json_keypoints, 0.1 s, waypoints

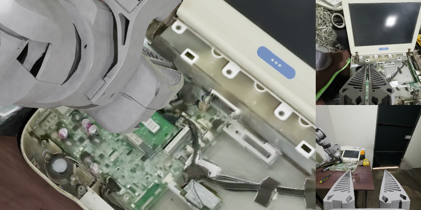R 361 -263 213, 94 0 -34, 1 -100 3, 119. L 720 62 37, 45 -7 -89, -15 -99 0, 5. Camera 447 -143 804, 30 23 -93, 60 -80 -1
{"right": {"points": [247.7, -262.6, 253.2, 360.1, -193.5, 210.7, 361.3, -332.0, 214.9]}, "left": {"points": [666.4, 69.6, 144.1, 718.2, 49.4, 37.1, 722.0, 73.8, 37.2]}}

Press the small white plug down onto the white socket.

{"left": {"points": [666.6, 69.7, 150.2, 718.2, 49.2, 43.1, 722.0, 73.9, 43.2]}}
